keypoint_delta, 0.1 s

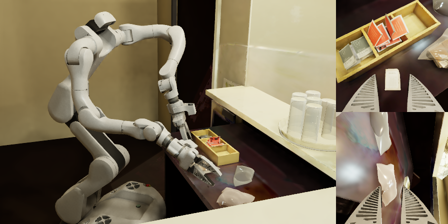R 198 785 1335, 77 46 -43, 40 -89 -24, 54. L 112 819 1775, 33 94 -5, -18 1 -98, 83. Camera 870, 0 34 94, 100 0 0

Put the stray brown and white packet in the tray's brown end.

R500500500498505501501497499 L500514500499501496501500505
